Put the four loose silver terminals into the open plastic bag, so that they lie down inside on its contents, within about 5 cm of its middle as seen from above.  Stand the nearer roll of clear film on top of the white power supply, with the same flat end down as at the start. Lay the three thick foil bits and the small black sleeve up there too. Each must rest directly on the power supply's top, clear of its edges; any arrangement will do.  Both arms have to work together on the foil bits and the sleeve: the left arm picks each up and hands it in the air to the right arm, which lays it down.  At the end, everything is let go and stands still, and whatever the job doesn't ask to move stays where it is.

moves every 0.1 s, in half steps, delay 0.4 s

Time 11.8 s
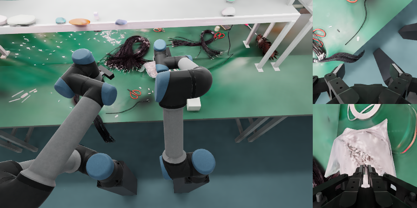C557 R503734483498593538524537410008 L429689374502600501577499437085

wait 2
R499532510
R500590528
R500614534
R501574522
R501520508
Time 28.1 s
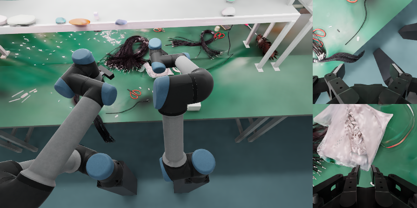C557 R495735464498598520582513444021 L429689374502600501577499437085

R490568441484444493500
R492562445486450495500
R493554451488456497500
R495544460488464497500
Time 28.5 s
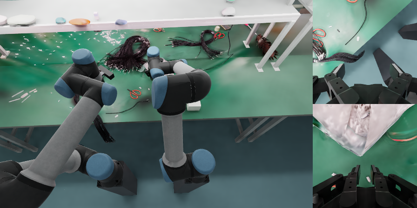C557 R493747453499600509598503481021 L429689374502600501577499437085

R496534468492474497500
R497524478494484498500
R499514488496494500500
R500508496
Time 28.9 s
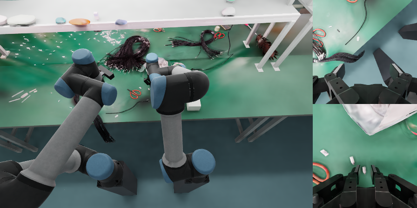C557 R492755446499600503600500507021 L429689374502600501577499437085

R500506498
R502506498
R502506498
R502504498
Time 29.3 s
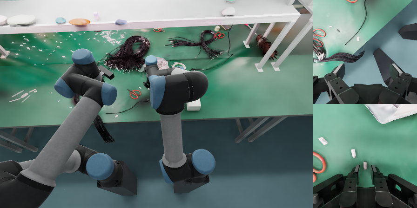C557 R491758443500600500599500516021 L429689374502600501577499437085

R500504498
hold
hold
hold
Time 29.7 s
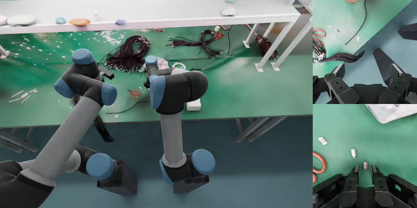C557 R491758443500600500599500516021 L429689374502600501577499437085

hold
R500504500
R500508500
R500510500
R500510500
R500508500
R500508500
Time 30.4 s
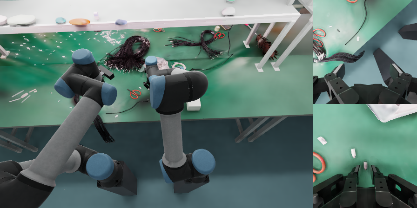C557 R491759442500600499599500516021 L429689374502600501577499437085

R500506500
R500506500
R500506500
R500506500
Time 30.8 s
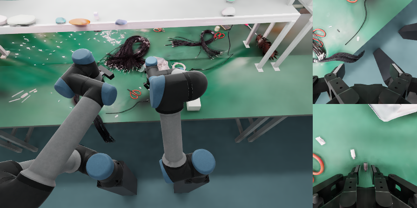C557 R491761442500600499599500516021 L429689374502600501577499437085

R500506500
R500506500
R500506500
R500506500
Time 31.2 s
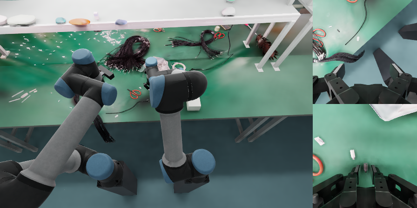C557 R491762443500600499599500516021 L429689374502600501577499437085

R500506498
R500508498
R500508498
R500506500
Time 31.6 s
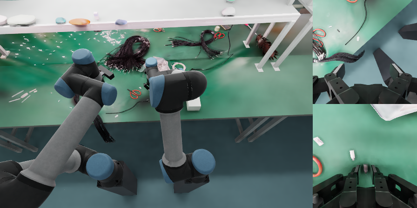C557 R491763443500600499599500516021 L429689374502600501577499437085

hold
hold
hold
hold
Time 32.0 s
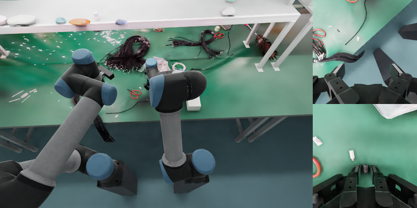C557 R491764442500600499599500516021 L429689374502600501577499437085

R500500500500500500478
R500500500500500500478
R500500500500500500481
R500500500500500500493
R500500500500500500492
